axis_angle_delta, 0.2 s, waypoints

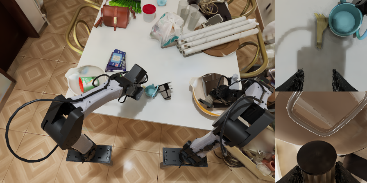R 294 -381 112, 44 38 -81, -21 -83 -51, 38. L 295 20 107, 36 -19 -92, -45 -89 1, 36. Camera -91 6 858, 46 0 -89, 4 -100 1

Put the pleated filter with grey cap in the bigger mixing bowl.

right position: -0.1 0.0 -0.3; rotation: 0.80 0.50 0.32 0.2; gripper: 2.7
left position: 0.0 0.0 0.0; rotation: -0.06 -0.24 -0.97 0.2
